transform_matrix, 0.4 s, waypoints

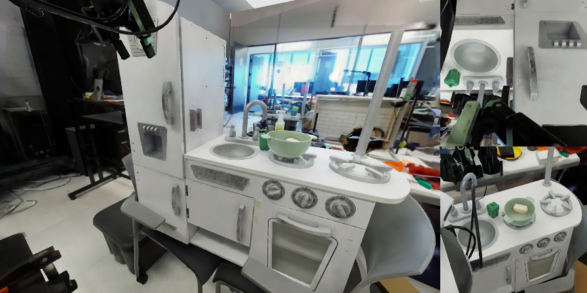R 599 148 270, 50 9 -86, -18 98 0, 81. Camera 349 -269 209, 77 55 -32, 59 -81 2
matrix: -0.846 -0.178 0.502 0.599 -0.154 0.984 0.089 0.148 -0.510 -0.002 -0.860 0.270; gripper: 0.081

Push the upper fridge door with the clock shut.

done
